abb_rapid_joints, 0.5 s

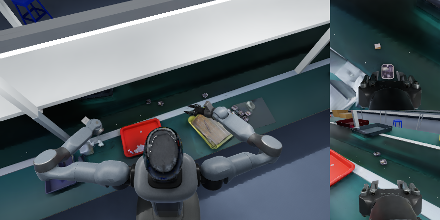R joints 0 24 -52 96 61 -12 -22, 549 -157 121, 47 67 -57, 82 -58 0, 53. L joints -21 -7 80 -101 -141 -1 -56, 414 558 28, 27 36 -89, 81 -59 0, 52. Camera -168 -18 1362, 50 2 -87, 0 -100 -2
T_ROB_R: MoveAbsJ [-0.1,24.3,-52.4,95.9,61.4,-11.9,-21.7], vmax, fine, tool0;
T_ROB_R: g_MoveTo 53.0;
T_ROB_L: MoveAbsJ [-20.6,-6.6,79.8,-100.7,-141.2,-0.8,-56.3], vmax, fine, tool0;
T_ROB_L: g_MoveTo 52.1;

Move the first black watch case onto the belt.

T_ROB_R: g_MoveTo 53.7;
T_ROB_L: MoveAbsJ [-19.7,-7.8,80.4,-98.9,-141.1,-1.4,-54.7], vmax, fine, tool0;
T_ROB_L: g_MoveTo 52.6;
